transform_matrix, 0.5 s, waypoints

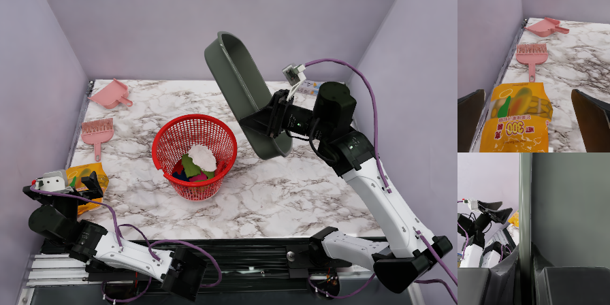R 244 -56 413, 48 87 -12, 71 -46 -53, 8. L 194 420 202, 98 19 -2, 19 -98 0, 104. Camera -174 22 958, 51 -5 -86, -3 -100 4
right matrix: 0.516 0.711 0.478 0.244 -0.166 -0.464 0.870 -0.056 0.841 -0.528 -0.121 0.413; gripper: 0.008
left matrix: 0.021 0.186 0.982 0.194 -0.001 -0.983 0.186 0.420 1.000 -0.005 -0.021 0.202; gripper: 0.104

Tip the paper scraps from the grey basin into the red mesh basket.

right matrix: 0.435 0.706 0.558 0.257 -0.001 -0.620 0.785 -0.098 0.900 -0.342 -0.269 0.360; gripper: 0.000
